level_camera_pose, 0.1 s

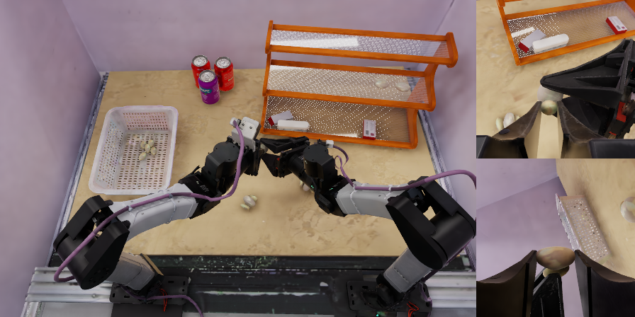R 42 807 509, -52 29 80, -6 93 -37, 42. L 21 789 492, 52 27 81, 85 -11 -51, 17. Camera 963, -4 86 51, 100 4 0
R510702377448529580494593463042 L505697373552527581585489449017

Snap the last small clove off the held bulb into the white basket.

R510702377448529580494593463000 L505697372552527581585489448000
